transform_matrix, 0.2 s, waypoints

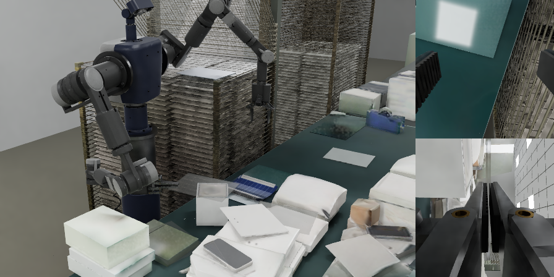R 264 -189 158, 97 25 0, 0 1 100, 2. L 461 408 260, 1 -2 -100, -100 2 -1, 75. Camera 943 -1677 951, -32 88 -34, 94 34 0
right matrix: -0.252 0.002 0.968 0.264 0.968 0.008 0.252 -0.189 -0.007 1.000 -0.004 0.158; gripper: 0.002
left matrix: -0.022 -1.000 0.008 0.461 -1.000 0.022 -0.021 0.408 0.021 -0.009 -1.000 0.260; gripper: 0.075

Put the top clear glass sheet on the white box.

right matrix: -0.269 0.002 0.963 0.271 0.963 0.007 0.269 -0.181 -0.006 1.000 -0.004 0.158; gripper: 0.000
left matrix: -0.022 -1.000 0.008 0.461 -1.000 0.022 -0.023 0.408 0.023 -0.009 -1.000 0.260
